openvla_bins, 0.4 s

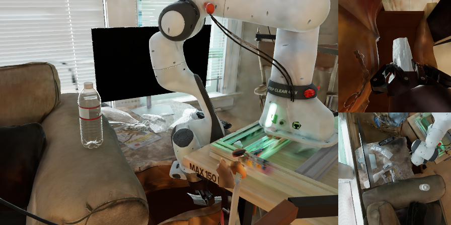R 140 344 1070, 28 78 57, 48 40 -78, 53. Camera 781, 0 -93 -36

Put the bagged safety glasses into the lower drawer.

91 98 94 128 136 119 153
